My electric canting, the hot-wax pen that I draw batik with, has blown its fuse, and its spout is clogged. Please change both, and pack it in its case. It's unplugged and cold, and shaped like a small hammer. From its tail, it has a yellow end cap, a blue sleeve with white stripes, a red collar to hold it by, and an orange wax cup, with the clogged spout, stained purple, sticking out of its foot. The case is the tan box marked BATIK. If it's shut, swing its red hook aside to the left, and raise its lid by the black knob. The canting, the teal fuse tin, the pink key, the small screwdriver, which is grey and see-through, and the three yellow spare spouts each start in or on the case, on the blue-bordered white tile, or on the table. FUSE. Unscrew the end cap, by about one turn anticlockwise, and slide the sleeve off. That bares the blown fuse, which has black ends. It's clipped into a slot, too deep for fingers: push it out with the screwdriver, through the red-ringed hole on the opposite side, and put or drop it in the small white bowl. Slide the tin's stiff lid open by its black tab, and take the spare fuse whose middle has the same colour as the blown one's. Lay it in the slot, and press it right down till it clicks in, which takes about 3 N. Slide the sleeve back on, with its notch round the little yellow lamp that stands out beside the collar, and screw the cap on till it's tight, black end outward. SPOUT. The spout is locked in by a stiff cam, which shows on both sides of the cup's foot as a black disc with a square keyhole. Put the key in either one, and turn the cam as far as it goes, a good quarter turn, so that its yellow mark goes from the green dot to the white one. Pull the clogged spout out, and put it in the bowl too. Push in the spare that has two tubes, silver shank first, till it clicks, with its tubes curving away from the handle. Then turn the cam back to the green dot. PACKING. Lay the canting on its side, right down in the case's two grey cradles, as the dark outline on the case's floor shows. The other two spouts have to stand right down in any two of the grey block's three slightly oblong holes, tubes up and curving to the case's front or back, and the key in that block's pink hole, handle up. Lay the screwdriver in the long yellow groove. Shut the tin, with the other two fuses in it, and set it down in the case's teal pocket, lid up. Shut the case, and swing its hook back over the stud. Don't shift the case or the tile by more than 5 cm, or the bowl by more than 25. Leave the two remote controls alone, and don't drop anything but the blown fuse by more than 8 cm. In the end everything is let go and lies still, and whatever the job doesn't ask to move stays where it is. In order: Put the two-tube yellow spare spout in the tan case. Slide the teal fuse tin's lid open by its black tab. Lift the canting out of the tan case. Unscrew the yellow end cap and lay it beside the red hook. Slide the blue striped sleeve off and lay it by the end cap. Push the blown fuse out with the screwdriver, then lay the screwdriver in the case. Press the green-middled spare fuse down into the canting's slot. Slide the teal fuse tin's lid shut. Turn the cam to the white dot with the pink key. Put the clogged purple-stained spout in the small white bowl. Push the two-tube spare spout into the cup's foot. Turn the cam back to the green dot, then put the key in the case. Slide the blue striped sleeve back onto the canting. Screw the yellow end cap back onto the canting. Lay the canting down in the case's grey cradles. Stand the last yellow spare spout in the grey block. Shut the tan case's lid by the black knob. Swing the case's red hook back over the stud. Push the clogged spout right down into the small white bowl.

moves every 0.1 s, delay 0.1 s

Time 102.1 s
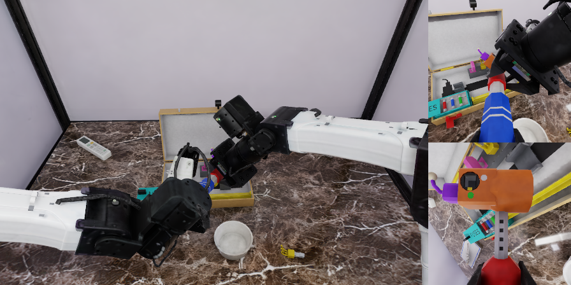C541 R500633374455583533564556447030 L491616346532546583594491468029

L487485473
L488486474
L489487477
L490488481
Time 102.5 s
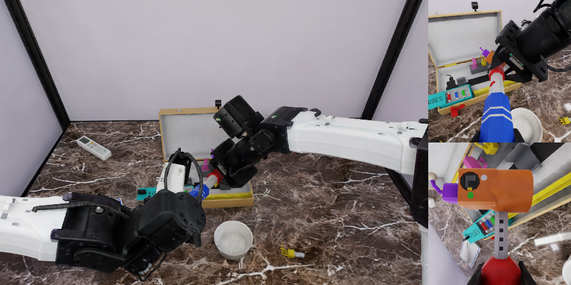C541 R501633374455583533564556447030 L488613339532545583594490468030

L492490486
L493489489
L493489489
L493489488
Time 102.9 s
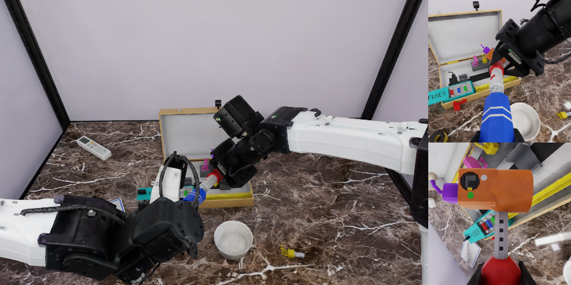C541 R500633374455583533563556446030 L487612336532546583595491469030

L493489487
L493489487
L493489489
L494489493
